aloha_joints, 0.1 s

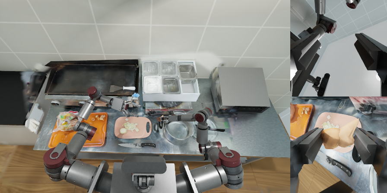R joints 136 -80 -82 -96 45 109 17, 431 -121 271, 31 62 -72, 36 -78 -51, 45. L joints 21 85 -74 -33 -123 94 -63, 377 47 485, -42 -89 19, 77 -24 59, 54. Camera -109 -4 1399, 55 1 -83, 3 -100 1
[0.369, 1.475, -1.292, -0.570, -2.143, 1.633, -1.094, 0.66, 2.373, -1.393, -1.430, -1.678, 0.781, 1.896, 0.292, 0.55]

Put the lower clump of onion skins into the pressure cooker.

[0.369, 1.475, -1.292, -0.570, -2.143, 1.633, -1.094, 0.66, 2.396, -1.187, -1.415, -1.545, 0.805, 2.091, 0.139, 0.00]
